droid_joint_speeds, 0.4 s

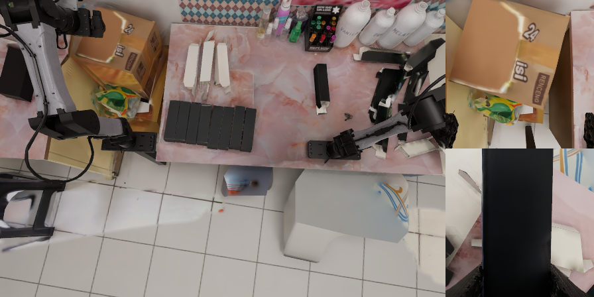R joints -70 105 81 -61 25 77, 57 -755 117, -37 -21 -91, -52 86 1, 40. L joints 12 76 99 -84 5 11, 274 444 329, 50 2 -87, -1 -100 -2, 94. Camera -204 20 987, 19 1 -98, 5 -100 0

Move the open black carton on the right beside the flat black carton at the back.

[0.11, -0.15, -0.18, 0.34, -0.16, -0.92, 0.59, 0.00, 0.00, 0.00, 0.00, 0.00, 0.00, 0.00]
